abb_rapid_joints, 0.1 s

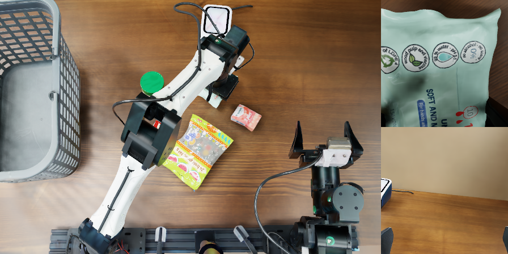R joints -4 0 0 0 0 -9, 244 -272 200, 100 -8 1, -8 -98 17, 101. L joints -35 146 128 -67 -3 0, 425 -45 27, 11 -3 -99, -60 -80 -4, 65. Camera 30 29 904, 30 0 -95, -2 -100 -1
T_ROB_R: MoveAbsJ [-4.4,0.4,0.4,0.2,-0.2,-9.3], vmax, fine, tool0;
T_ROB_R: g_MoveTo 101.4;
T_ROB_L: MoveAbsJ [-35.3,145.9,128.2,-66.8,-3.0,0.0], vmax, fine, tool0;
T_ROB_L: g_MoveTo 65.3;

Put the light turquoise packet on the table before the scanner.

T_ROB_L: MoveAbsJ [-35.8,146.2,126.9,-66.3,-2.8,0.5], vmax, fine, tool0;
T_ROB_L: g_MoveTo 60.5;
